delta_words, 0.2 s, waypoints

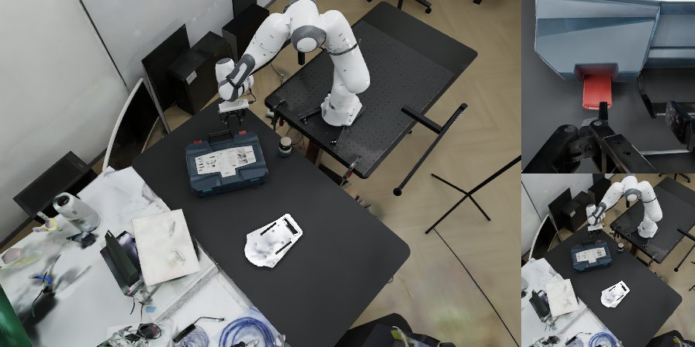R -136 1403 994, 9 94 -33, -97 0 -24, 54. Camera 1520, 0 89 45, 100 0 0

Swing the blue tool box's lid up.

R right 2 down 9 near 10 tipaway 0 open 1
